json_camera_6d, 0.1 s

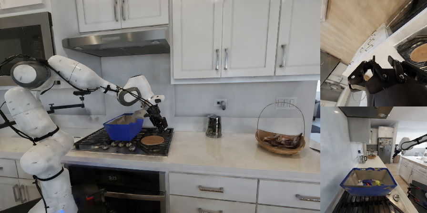R 18 143 885, 41 88 25, -52 0 85, 48. Camera 519, -3 -99 -17
{"arm": {"position": [0.018, 0.143, 0.885], "rotation": [-0.749, 0.480, -0.457, -0.519, 0.004, 0.855], "gripper": 0.048}}

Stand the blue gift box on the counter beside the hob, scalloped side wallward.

{"arm": {"position": [0.040, 0.103, 0.986], "rotation": [-0.639, 0.492, -0.592, -0.674, 0.013, 0.739], "gripper": 0.048}}
